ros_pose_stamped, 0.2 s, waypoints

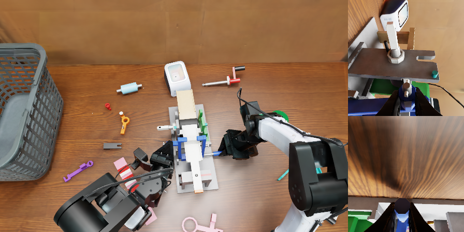R 322 -133 32, -3 49 -87, -100 -9 -2, 14. L 314 53 125, 94 -33 -13, 14 1 99, 16. Camera 20 36 866, 48 0 -88, -2 -100 -1
right_pose: {position: {x: 0.3221, y: -0.1332, z: 0.0325}, orientation: {x: -0.716, y: 0.649, z: 0.183, w: 0.179}}
right_gripper: {position: 0.0144}
left_pose: {position: {x: 0.3144, y: 0.0532, z: 0.1250}, orientation: {x: 0.600, y: 0.453, z: 0.365, w: 0.549}}
left_gripper: {position: 0.0157}

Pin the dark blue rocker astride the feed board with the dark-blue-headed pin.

right_pose: {position: {x: 0.3214, y: -0.1398, z: 0.0261}, orientation: {x: -0.715, y: 0.657, z: 0.175, w: 0.163}}
right_gripper: {position: 0.0000}
left_pose: {position: {x: 0.3143, y: 0.0531, z: 0.1251}, orientation: {x: 0.600, y: 0.453, z: 0.365, w: 0.549}}
left_gripper: {position: 0.0000}
